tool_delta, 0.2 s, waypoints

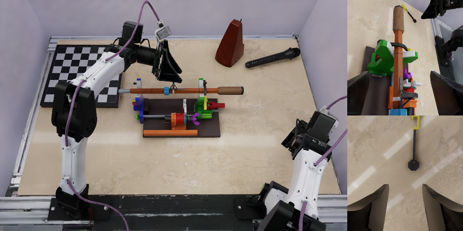R 405 878 348, 36 82 45, 74 4 -67, 49. L 9 760 574, 97 19 -12, 0 -55 -84, 86. Camera 957, -1 88 48, 100 1 0

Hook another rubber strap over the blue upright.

R496508508496493501501 L500500500500500500501
